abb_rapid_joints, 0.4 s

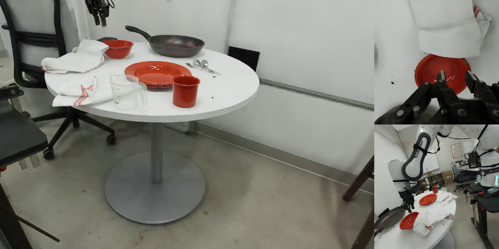R joints 4 39 13 -100 -15 146 23, 671 193 156, 12 4 -99, -4 100 3, 40. Camera -1 -801 357, 70 50 -52, 62 -78 7
MoveAbsJ [4.3,39.1,12.5,-100.0,-14.6,145.7,22.9], vmax, fine, tool0;
g_MoveTo 39.9;

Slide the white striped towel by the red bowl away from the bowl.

MoveAbsJ [7.0,49.1,9.7,-94.2,-17.5,148.5,23.2], vmax, fine, tool0;
